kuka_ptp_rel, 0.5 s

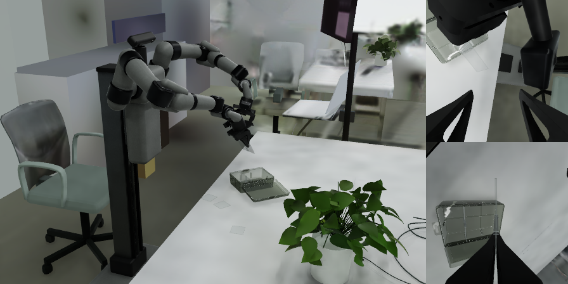R joints -68 31 -79 -108 -20 22 -51, 445 61 167, 30 28 -91, 59 70 41, 1. L joints -63 67 -61 -116 34 41 -64, 380 147 213, -16 -46 -87, -95 -17 26, 64. Camera 904 -1660 829, -32 88 -34, 94 34 0

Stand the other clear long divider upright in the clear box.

R: PTP_REL {A1 1.00, A2 -14.24, A3 8.86, A4 29.97, A5 2.71, A6 -12.42, A7 -22.30}
R: GRIP(0.0)
L: PTP_REL {A1 -0.54, A2 8.34, A3 -5.24, A4 -12.77, A5 -17.99, A6 -17.56, A7 11.83}
L: GRIP(65.2)
